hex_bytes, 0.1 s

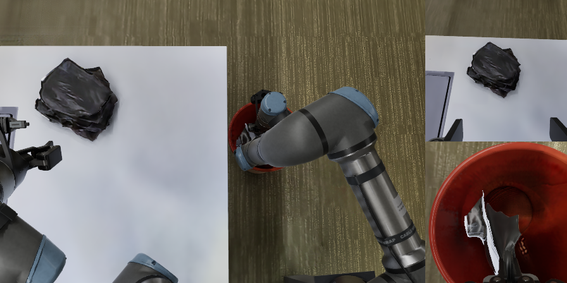R 188 1616 460, 0 100 0, 98 0 17, 9. L -344 813 199, -5 86 51, 100 2 7, 88. Camera 1248, 0 97 25, 100 0 0

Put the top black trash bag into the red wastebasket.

8087D9942800800800FEE800800800800800800000
